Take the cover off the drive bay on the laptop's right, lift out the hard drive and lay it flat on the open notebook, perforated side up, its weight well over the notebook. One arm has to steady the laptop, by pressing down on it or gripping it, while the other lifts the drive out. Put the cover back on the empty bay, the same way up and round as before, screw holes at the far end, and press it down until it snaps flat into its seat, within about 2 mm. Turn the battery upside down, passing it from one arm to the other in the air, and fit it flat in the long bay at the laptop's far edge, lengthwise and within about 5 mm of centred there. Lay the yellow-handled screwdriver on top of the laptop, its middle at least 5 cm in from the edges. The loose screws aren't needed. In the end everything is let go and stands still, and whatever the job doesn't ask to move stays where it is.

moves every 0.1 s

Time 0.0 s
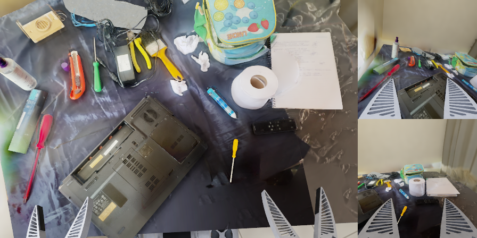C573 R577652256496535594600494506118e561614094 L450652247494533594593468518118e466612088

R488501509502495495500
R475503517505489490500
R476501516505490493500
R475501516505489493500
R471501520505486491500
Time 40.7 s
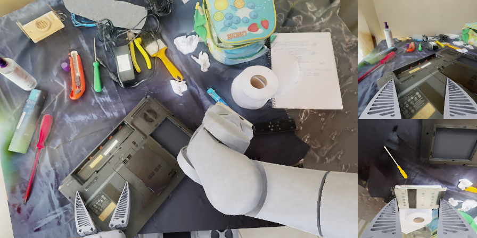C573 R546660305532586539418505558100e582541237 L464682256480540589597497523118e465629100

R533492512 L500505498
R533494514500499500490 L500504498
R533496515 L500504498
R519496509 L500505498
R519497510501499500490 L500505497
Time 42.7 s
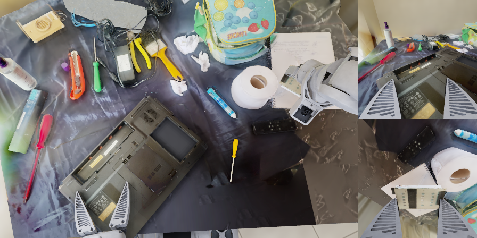C573 R600657333532585542414507551100e609546228 L464682256480540589597497523118e465629100

R519506509499499500490e509517500 L501504498
R522512512 L501505498
R526513513500499500490 L500505498
R522519512 L500505497
R522525511 L500505497
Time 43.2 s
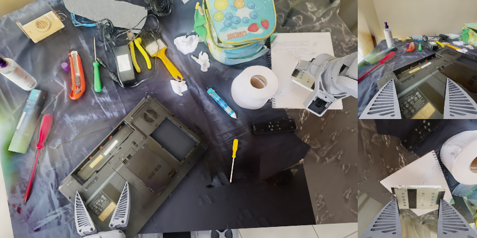C573 R611663340531585543413507550100e611554229 L464682256480540589597497523118e465629100

R521527509499500499490 L500505497
R512518505 L500506497
R508516503e500517503 L501506497
R507516505e500517503 L501506497
R506517504 L500505497
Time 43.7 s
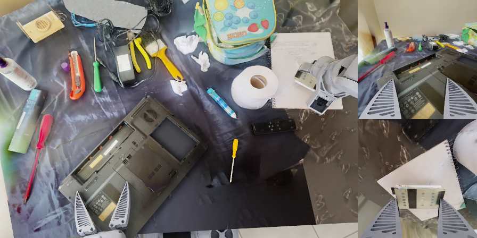C573 R617671343532585542413508549100e610562232 L464682256480540589597497523118e465629100

R504514504500499500490 L500505497
R501511504 L500505497
R500508503 L501505497
R500506503 L501505497
R499505503 L500505498
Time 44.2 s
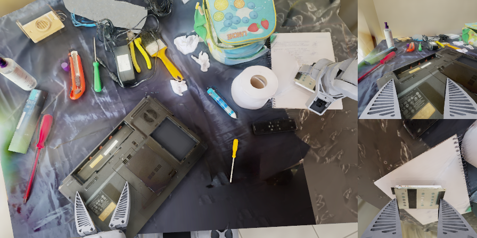C573 R620677345532585542413509549100e609567233 L464682256480540589597497523118e465629100

R499505503 L500505498
R498505503 L501505497
R498504503 L501505497
R497502503 L500505498
R497501503 L500505498
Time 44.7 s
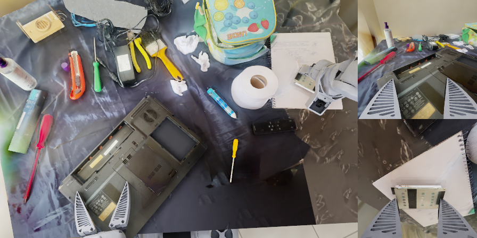C573 R621679345532585542413509549100e609569233 L464682256480540589597497523118e465629100

R496500502 L501505498
R496499502 L501505498
R496499502 L500505498
R495499502 L500505497
R497499501 L501505497
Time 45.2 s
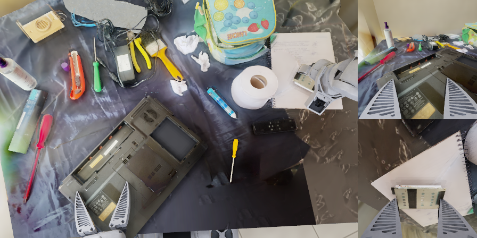C573 R620679346532585542413508549100e608569234 L464682256480540589597497523118e465629100

L500504498
L500504498
L501505498
L501505498
L500505497
R500502500 L500505497
R500504500 L501505498
R500504500 L501505497
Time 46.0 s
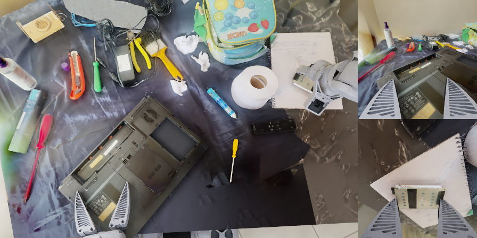C573 R620680345532585542413508548100e608569234 L464682256480540589597497523118e465629100

R501504501 L500505497
R501505502 L500505497
R501504502 L501506497
R500504502 L501506497
R500504502 L500505497
